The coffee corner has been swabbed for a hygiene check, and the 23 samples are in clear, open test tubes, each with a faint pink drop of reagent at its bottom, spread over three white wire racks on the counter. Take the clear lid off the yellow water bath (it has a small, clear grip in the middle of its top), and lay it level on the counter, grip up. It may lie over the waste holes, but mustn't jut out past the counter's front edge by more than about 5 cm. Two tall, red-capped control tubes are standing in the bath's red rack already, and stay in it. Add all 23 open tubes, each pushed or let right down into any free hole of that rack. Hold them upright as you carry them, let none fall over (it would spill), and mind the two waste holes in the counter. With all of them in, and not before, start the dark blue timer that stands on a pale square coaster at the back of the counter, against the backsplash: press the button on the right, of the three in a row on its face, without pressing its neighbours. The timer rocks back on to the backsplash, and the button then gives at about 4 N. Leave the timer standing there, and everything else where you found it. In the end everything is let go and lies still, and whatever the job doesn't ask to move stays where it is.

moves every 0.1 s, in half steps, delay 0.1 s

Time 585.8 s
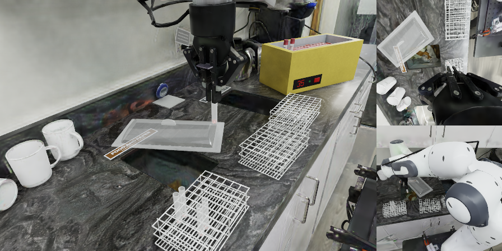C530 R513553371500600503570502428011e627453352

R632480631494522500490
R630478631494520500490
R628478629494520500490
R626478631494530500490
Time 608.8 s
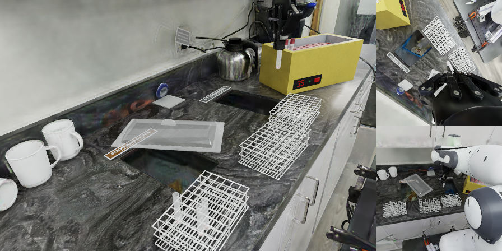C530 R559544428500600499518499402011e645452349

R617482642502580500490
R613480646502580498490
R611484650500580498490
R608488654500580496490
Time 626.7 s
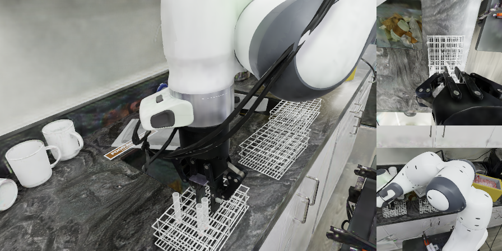C530 R505588335501600500582499443026e605461353

R486514499
R486514499
R488512499
R490508499
R490504499
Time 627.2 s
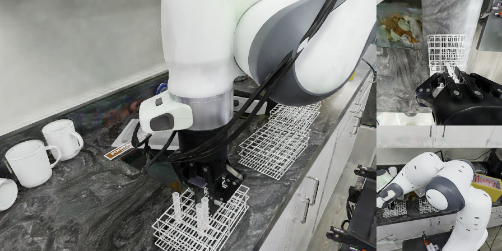C530 R505590335501600500582500443026e604461353

R492498499
R492496499
R496496498
hold
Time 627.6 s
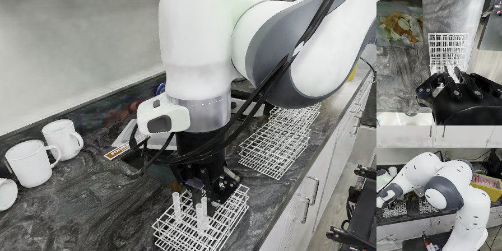C530 R503590334500600500582500443026e603462353

hold
hold
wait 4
R502500502502500500473
R502500502502500500473
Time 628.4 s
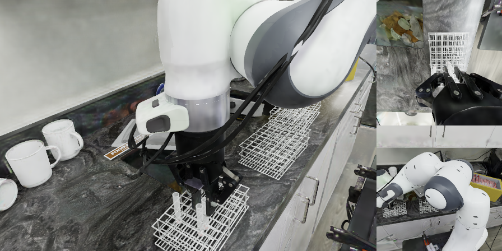C530 R503590334500600500582500443025e603462353

R502500500500500500477
R502500500500500500486
R502500500500500500488
R500500500500500500488
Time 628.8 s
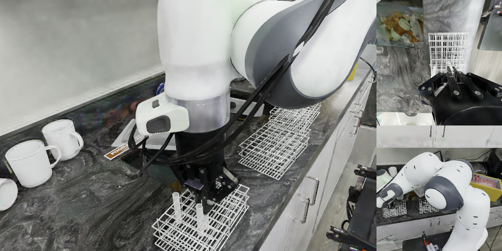C530 R503590334500600500582500443011e603462353

R500500500500500500489
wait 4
R502480496
R503462492
R503442490
R503426490
R507418491
R507416491
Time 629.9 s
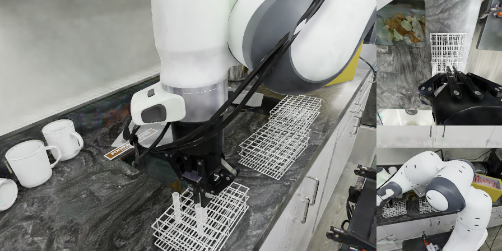C530 R503584334501600501582500443011e605461352

R509416491
R509418491
R514398495
R516376501496496500490
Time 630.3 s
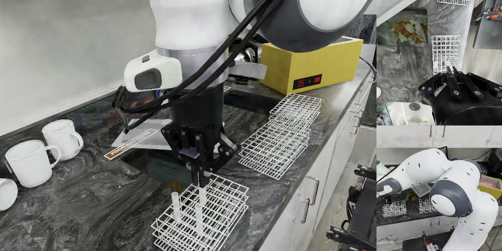C530 R503573334500600502581501441011e611458351

R545384545496504500490
R575398589496510502490
R602432629496518502490
R620458652496520502490
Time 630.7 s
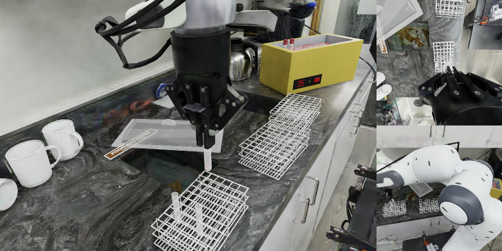C530 R507557341501600502578500437011e620455349

R632476655496522502490
R636482650496522502490
R635484646496522504490
R633482643496520504490
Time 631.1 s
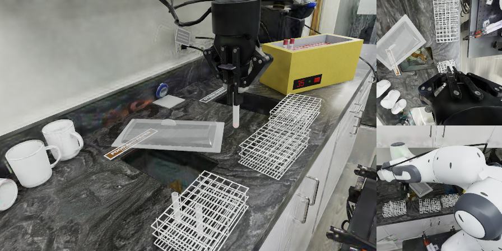C530 R522552366502600502568500427011e635452348

R631482641496520504490
R629482639498520504490
R627482639498522504490
R625482641500522504490
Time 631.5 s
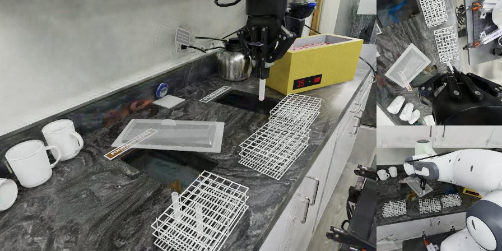C530 R540549389502600500558499418011e646452346

R623484643500536504490
R623484645502552504490
R621484645502564502490
R619484644502572500490
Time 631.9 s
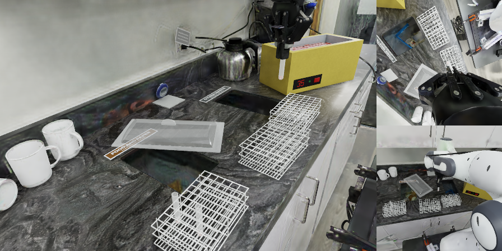C530 R557546413501600499538499408011e651452345

R615482642502576500490
R609480646502578500490
R605478651502578500490
R602480655500578498490
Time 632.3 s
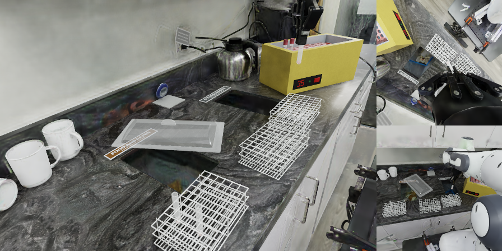C530 R575543435499600500500500400011e652452346

R600484659498578498490
R598486663498578496490
R599486665498582496490
R597488665498584496490
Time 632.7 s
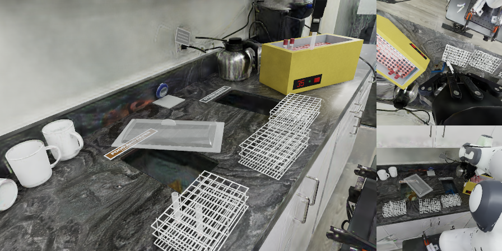C530 R592540458499600501460500408011e647452352

R597490667498574498490
R595492667498562498490
R593496670496556500490
R591498672496554502490
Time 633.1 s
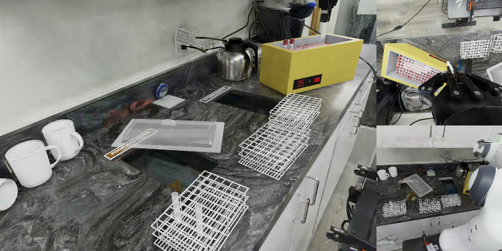C530 R609538481501600501429502430011e641453365

R589502670496552502490
R587502668496552502490
R571526647496544500490
R558546626498536500490
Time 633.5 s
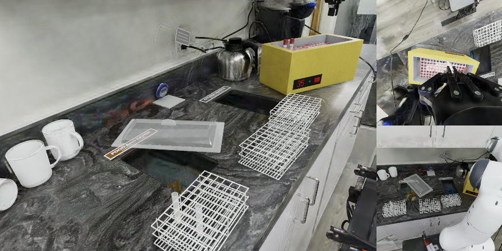C530 R625537502501600501413501451011e635458382

R533568588498522502490
R514578557498512502490
R503568536500506504490
R498556526502504504490
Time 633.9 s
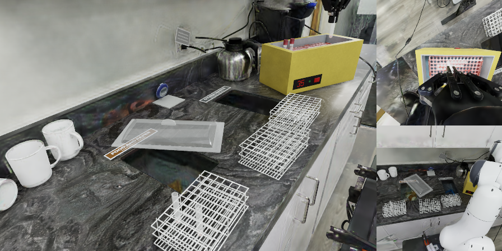C530 R631546513502600498408501461011e632465394

R497540520504502506490
R497534516504502506490
R499528512504502506490
R499528510504502506490
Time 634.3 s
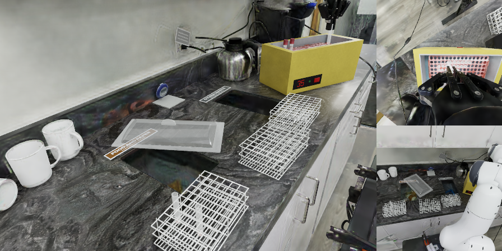C530 R631552515503600498408502462011e630467397

R499524508505502508490
R497522508505502508490
R496518506505502508490
R498516506504502506490
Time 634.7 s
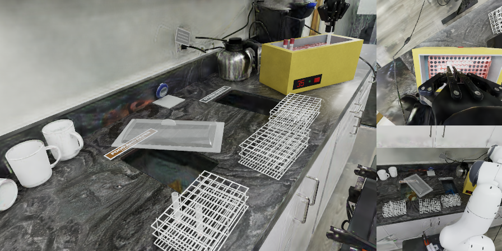C530 R631554515503600498407502462011e630468397

R498514506502502506490
R498512506502502506490
R498512506502502506490
R498512506502502506490
R498510506502500506490
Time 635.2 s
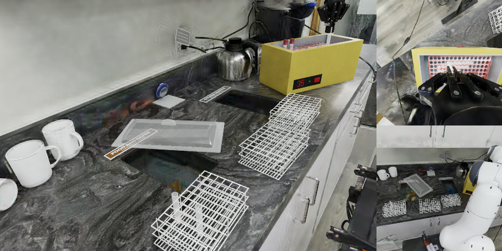C530 R631554515503600498407502463011e630468397

R498508504
R498504502
hold
hold
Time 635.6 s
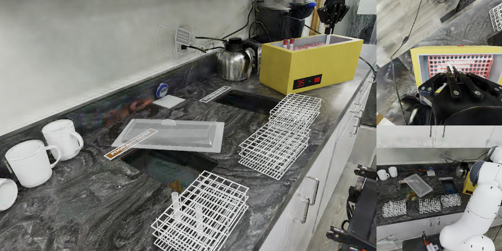C530 R631556516501600499407500464011e631468398

hold
hold
hold
hold
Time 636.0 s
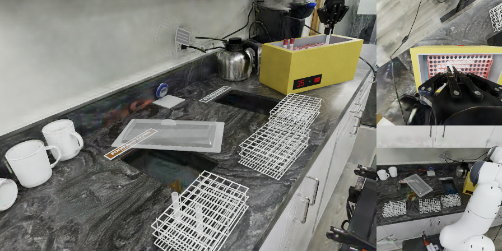C530 R631556516500600499407500463011e631468398

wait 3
R498500500
R498502500
R498506500
R498508500
R500512500
R500514500
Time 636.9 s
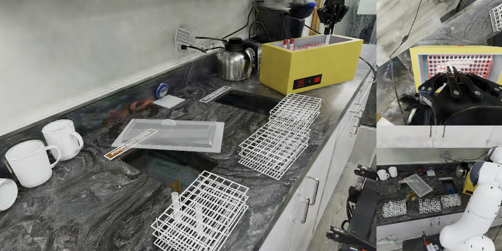C530 R631556516500600499407500462011e631468398

R500518502
R500518502
R500522502
R500524502
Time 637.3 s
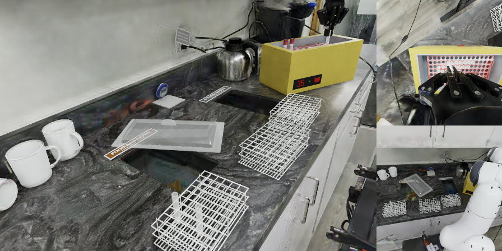C530 R631557516500600499407500462011e631468398

R498522502
R498522502
R500524502
R500524502
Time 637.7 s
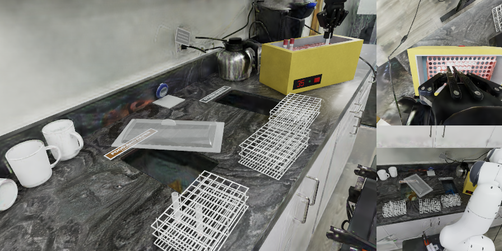C530 R631560516500600499407500462011e631468398

R500524502
R500526502
R500524502
R500526502
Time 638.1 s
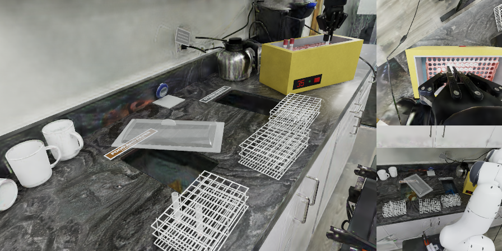C530 R631562516500600499407500462011e631468398

R502526502
R502524504
R502526504
R502526504
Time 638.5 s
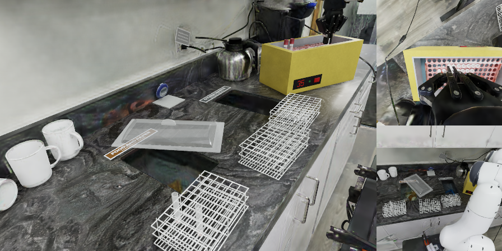C530 R631565516500600499407500462011e630469399

R500524504
R500520504
R500514504
R500510504
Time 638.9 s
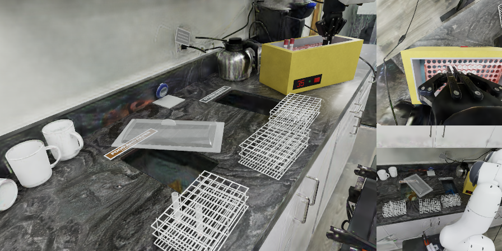C530 R631567515500600499407500462011e630469400

R502506504
R502506504
R502506504
R500506502
hold
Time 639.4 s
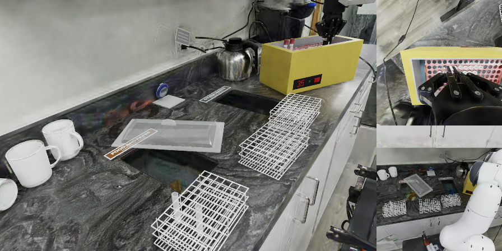C530 R631568516500600499407500463011e630470400

hold
hold
hold
R500498502502500500515
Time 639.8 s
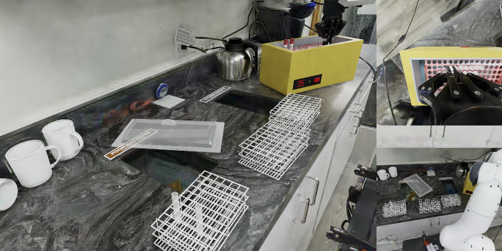C530 R631568516500600499407500463011e630470400

R500498502502500500515
R500498500500500500515
R500500498500500500507
hold
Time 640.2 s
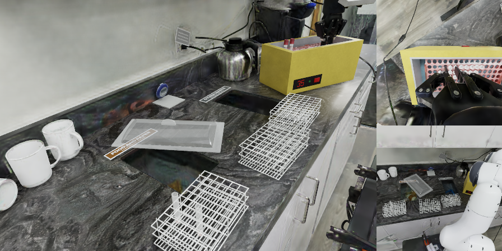C530 R631568516500600500407500463026e630470400

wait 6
R500474498
R500448498
R487404481
R473366462
R444378418498494498500
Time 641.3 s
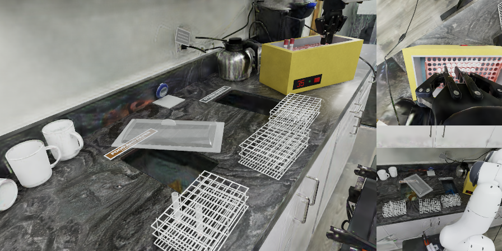C530 R630563516499600501408499462026e630468398

R419406380498492496500
R401446349498490496500
R393474327496490496500
R394488321498492496500
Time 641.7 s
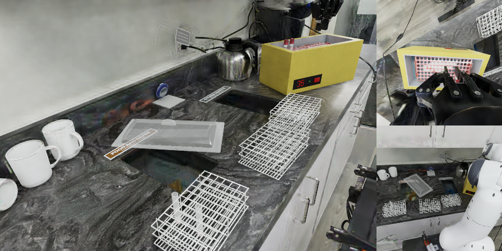C530 R616549503499600500410499456026e632461385

R399490325500492496500
R401494327502494498500
R403496331504494498500
R405502335504496498500
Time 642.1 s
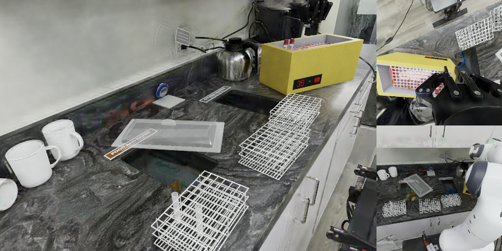C530 R597549479499600498414498450026e636454370

R408508336506496498500
R408514340506498498500
R408516344506498496500
R409516348506500496500
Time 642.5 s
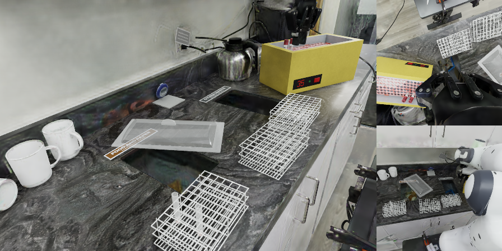C530 R580550455499600497416497445026e641452358

R409516352506500498500
R407516354506500498500
R405514355504500498500
R401514355504500500500
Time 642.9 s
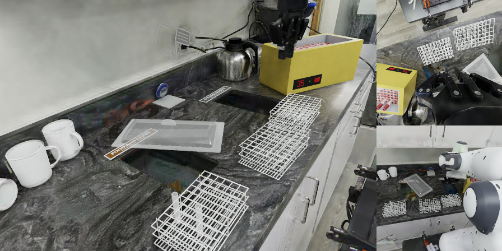C530 R563554432500600498419499442026e643452351

R397514355502500502500
R397516357502498502500
R397516357502496500500
R395516359502494500500
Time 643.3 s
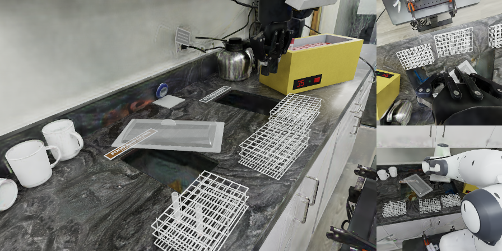C530 R546557409500600499421500438026e642452348

R389520360500490500500
R383522362500488500500
R378522365498488498500
R372520365498488498500
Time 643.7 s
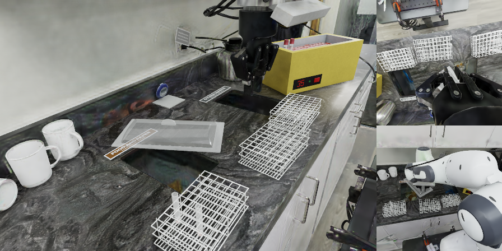C530 R532559386499600501427500432026e638452347

R368522365498486498500
R366522368498486498500
R364524368500486496500
R366524374502486496500
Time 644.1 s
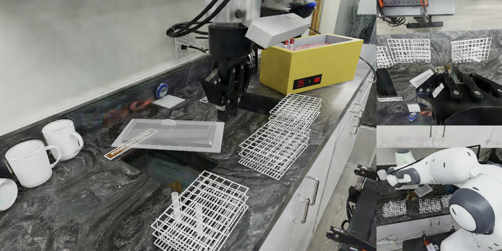C530 R515562364499600499435499424026e628453350

R367524378502488496500
R382534396502490496500
R397544413502490496500
R424556446502496496500
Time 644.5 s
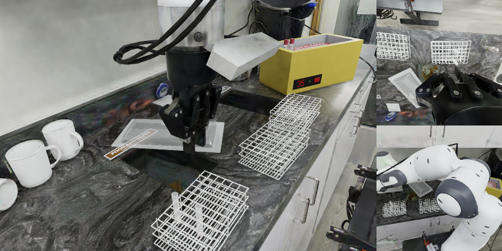C530 R499566344498600499442498418026e613457353

R443564468
R461560489
R472552500
R478540504504506500500
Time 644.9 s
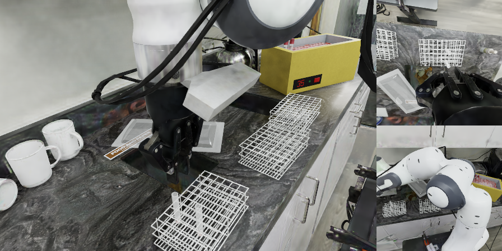C530 R493575338500600498445499417026e603462355

R482530505504506500500
R484522505504506500500
R484516507504504500500
R484514507504504500500
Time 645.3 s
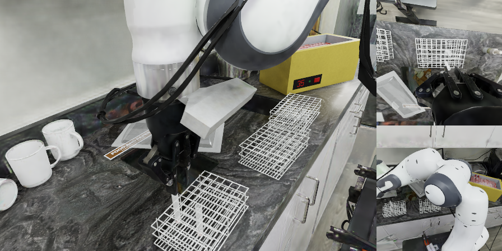C530 R492580337500600498445498417026e600464356

R487512509506504500500
R487508509506504500500
R487506509506506500500
R486502507504506502500
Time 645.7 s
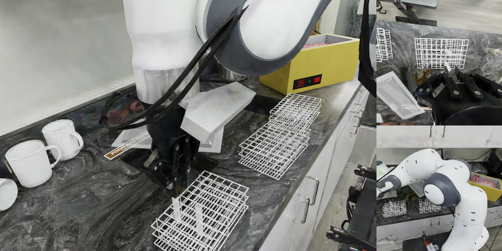C530 R492581337501600498445499417026e599464356

R486502507504506502500
R486502507504506500500
R488502507504504500500
R490502505
